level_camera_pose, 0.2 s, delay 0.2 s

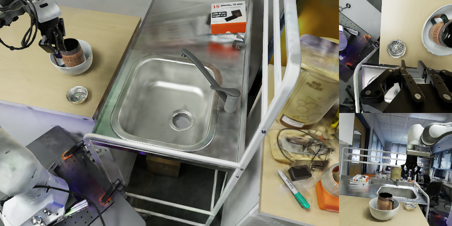R -374 595 671, -1 100 0, 12 0 99, 32. Camera 809, 0 82 57, 100 0 0
R407649418499600500512500599032

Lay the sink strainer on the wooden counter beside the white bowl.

R407649417499600500512500599032
